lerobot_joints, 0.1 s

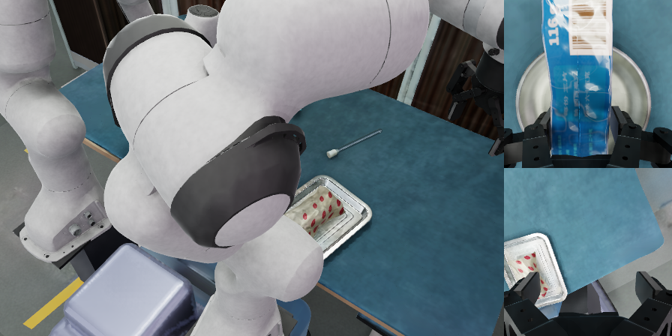R joints -5 -31 -22 -130 -12 101 -38, 338 -469 399, 0 -1 -100, -49 -87 0, 85. L joints -12 10 1 -151 -1 161 -26, 422 168 43, 0 0 -100, -49 -87 0, 46. Camera -306 -473 909, 55 38 -75, 57 -82 0
{"right_j1.pos": -5.1, "right_j2.pos": -31.3, "right_j3.pos": -22.0, "right_j4.pos": -130.2, "right_j5.pos": -11.6, "right_j6.pos": 100.6, "right_j7.pos": -37.7, "right_grip.pos": 100, "left_j1.pos": -11.7, "left_j2.pos": 10.0, "left_j3.pos": 0.9, "left_j4.pos": -150.7, "left_j5.pos": -0.9, "left_j6.pos": 160.7, "left_j7.pos": -25.7, "left_grip.pos": 54}

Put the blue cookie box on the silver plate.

{"right_j1.pos": -5.1, "right_j2.pos": -31.3, "right_j3.pos": -22.0, "right_j4.pos": -130.2, "right_j5.pos": -11.6, "right_j6.pos": 100.6, "right_j7.pos": -37.7, "right_grip.pos": 100, "left_j1.pos": -11.7, "left_j2.pos": 9.6, "left_j3.pos": 0.9, "left_j4.pos": -150.7, "left_j5.pos": -0.8, "left_j6.pos": 160.4, "left_j7.pos": -25.7, "left_grip.pos": 100}
